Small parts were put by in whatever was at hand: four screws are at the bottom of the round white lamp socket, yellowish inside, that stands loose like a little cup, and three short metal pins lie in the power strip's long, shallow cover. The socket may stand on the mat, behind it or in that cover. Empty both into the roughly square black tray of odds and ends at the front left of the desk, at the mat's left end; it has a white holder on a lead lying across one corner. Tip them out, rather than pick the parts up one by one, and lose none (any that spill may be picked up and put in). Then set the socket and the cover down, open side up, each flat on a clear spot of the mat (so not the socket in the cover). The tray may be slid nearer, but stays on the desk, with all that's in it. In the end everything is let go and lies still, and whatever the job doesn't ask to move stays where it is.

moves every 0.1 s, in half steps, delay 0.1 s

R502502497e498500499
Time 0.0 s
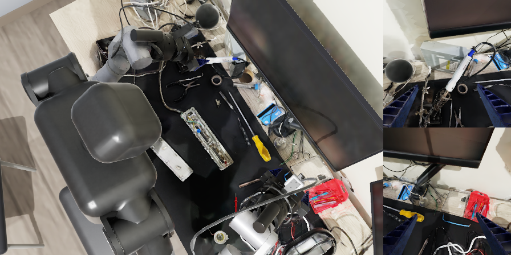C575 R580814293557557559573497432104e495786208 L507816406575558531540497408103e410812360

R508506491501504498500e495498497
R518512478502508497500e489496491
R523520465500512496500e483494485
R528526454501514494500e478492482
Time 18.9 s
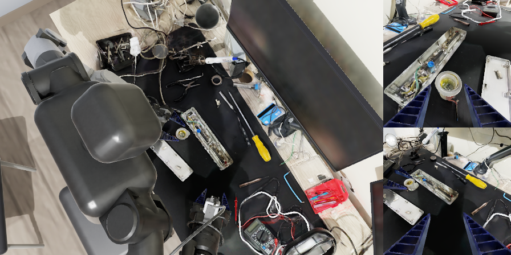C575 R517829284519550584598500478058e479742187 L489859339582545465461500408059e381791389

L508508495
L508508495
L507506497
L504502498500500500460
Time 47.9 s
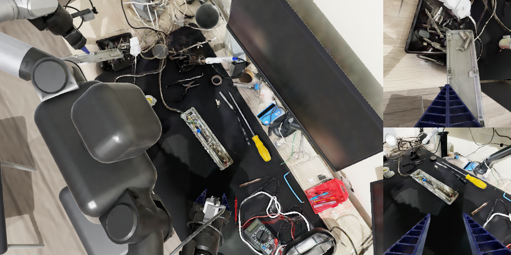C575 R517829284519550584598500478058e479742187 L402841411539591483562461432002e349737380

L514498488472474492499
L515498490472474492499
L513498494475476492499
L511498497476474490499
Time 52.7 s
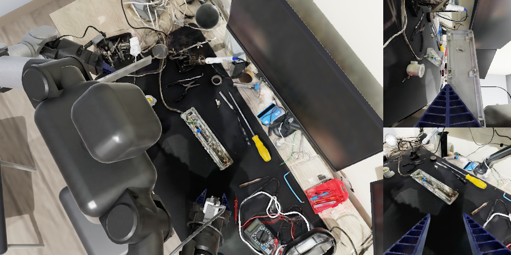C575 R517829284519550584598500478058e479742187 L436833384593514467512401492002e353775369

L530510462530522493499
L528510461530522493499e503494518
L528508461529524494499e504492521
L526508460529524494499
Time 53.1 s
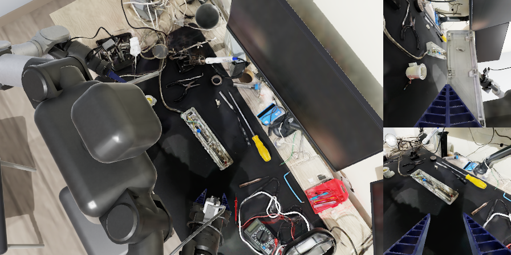C575 R517829284519550584598500478058e479742187 L442835376588519456505405468002e354776371

L528508461532524494499
L528510461532524494499
L528508461530524493499
L528508461530524493499
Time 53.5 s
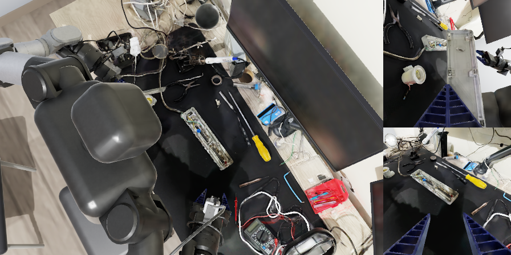C575 R517829284519550584598500478058e479742187 L447838369580527447493416447002e355776374

L527508463530524493499
L528508461530524493499
L529510459530524493499
L529508459530524493499
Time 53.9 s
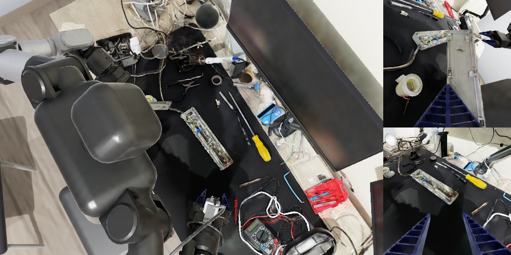C575 R517829284519550584598500478058e479742187 L453840361572536441479431431002e357776377

L529508459532524494499
L531512456530524493499
L532514454530526493499
L535518453529524494499
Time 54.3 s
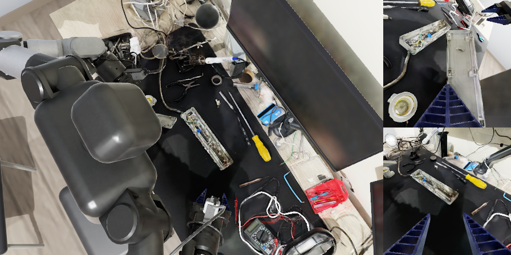C575 R517829284519550584598500478058e479742187 L459844353563548439463450422002e360778381

L538520453530524493499
L539526451528526491499
L541526452528526491499
L542528450530524493499
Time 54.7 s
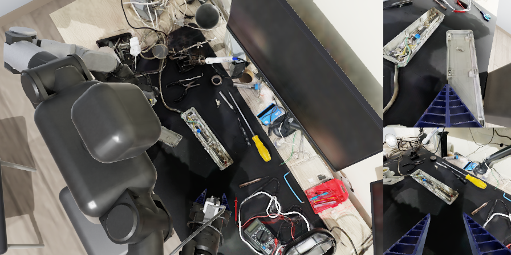C575 R517829284519550584598500478058e479742187 L467850344555559441447470420002e368783385

L542526450528524491499
L540526449527526493499
L537526454526524495499
L526512469515514495499
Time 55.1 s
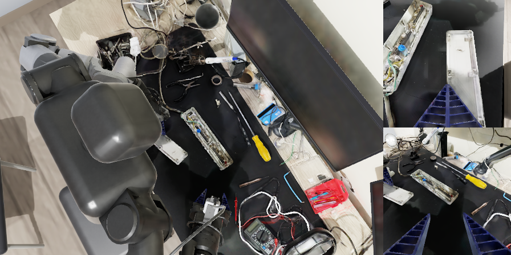C575 R517829284519550584598500478058e479742187 L475857335548570446433490427002e378793384

L520514475509510496499
L518522478513510498499
L518520478510508499499
L512514484507506500499
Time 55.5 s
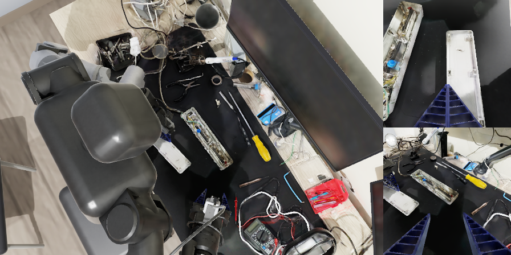C575 R517829284519550584598500478058e479742187 L479860330546573449428497431002e384798381

L509514489
L508514491503502499499
L507514492
L505510491
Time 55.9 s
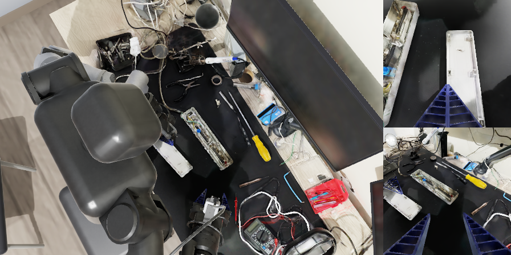C575 R517829284519550584598500478058e479742187 L480863328545574450427498432002e387801379

L506510494503502499499
L506510494
L506510494
L503510495503502499499
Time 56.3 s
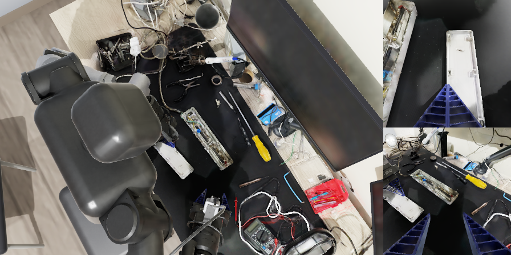C575 R517829284519550584598500478058e479742187 L481865327545574450426499432002e388802378

L501504498
L501500498
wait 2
L500502500500500500524
L500502500500500500524
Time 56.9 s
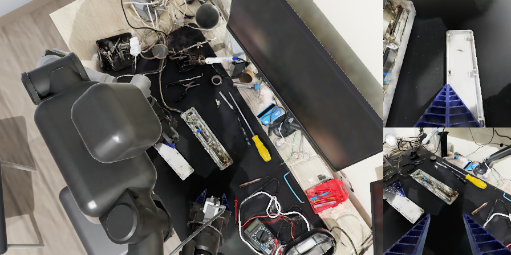C575 R517829284519550584598500478058e479742187 L481865327545574451426500433016e388802378

L500500500500500500516
hold
hold
hold
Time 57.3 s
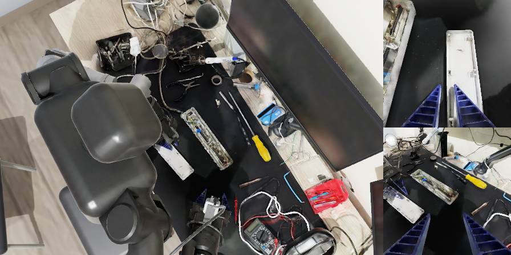C575 R517829284519550584598500478058e479742187 L481865327545574451426500433025e389802378

hold
L501476505
L501450510
L510440515
L516442516
L527448521
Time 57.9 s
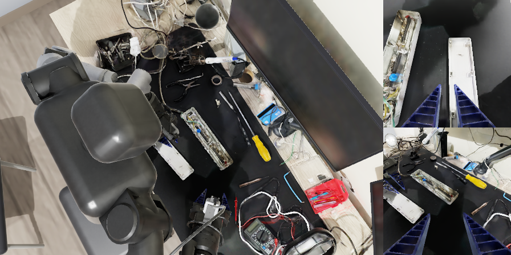C575 R517829284519550584598500478058e479742187 L483855329545575450426499433025e391801381

L535452523
L542460528
L549466527
L547476526
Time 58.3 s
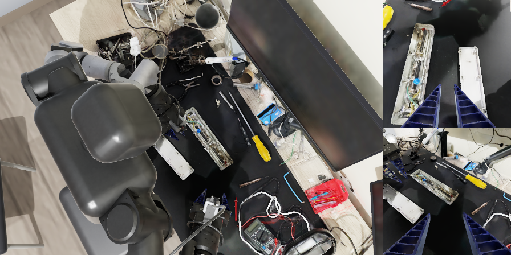C575 R517829284519550584598500478058e479742187 L491846333545574450426500433025e398800386

L540482522e541486529
L533488520e534484530
L516496512
L514498508
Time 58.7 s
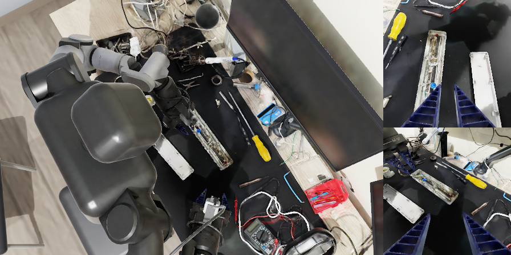C575 R517829284519550584598500478058e479742187 L497843337545574451426500433025e406799390

L515496509
L517494510
L514496508e513488517
L510496506e512486519
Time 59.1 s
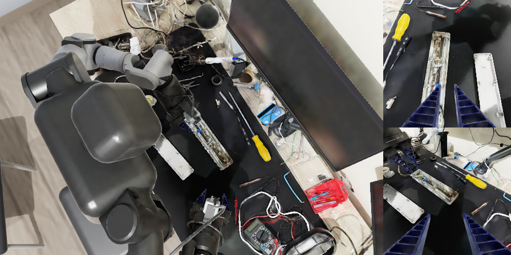C575 R517829284519550584598500478058e479742187 L501842338545574450426500433025e408798391

L507498509
L508498507
L509498508
L508498507
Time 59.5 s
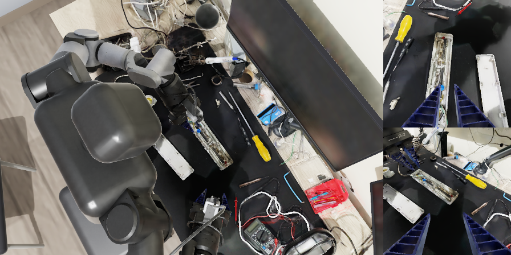C575 R517829284519550584598500478058e479742187 L502842339545574451426500433025e410797393

L505498503
hold
hold
hold
